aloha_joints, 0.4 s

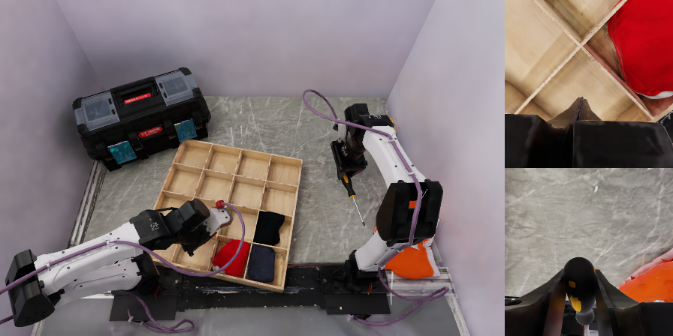R joints 3 94 79 -66 -1 -6, 299 -293 128, 17 2 -99, 16 -99 0, 27. L joints -58 50 34 -45 0 1, 100 146 76, 25 -41 -88, -85 -52 0, 0. Camera -178 11 956, 52 -2 -86, -1 -100 1
[-1.009, 0.868, 0.585, -0.792, -0.001, 0.013, 0.00, 0.049, 1.645, 1.386, -1.144, -0.015, -0.107, 0.31]

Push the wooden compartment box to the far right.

[-1.007, 1.000, 0.464, -0.499, -0.001, 0.016, 0.00, -0.073, 1.443, 1.302, -1.306, -0.093, -0.607, 0.00]
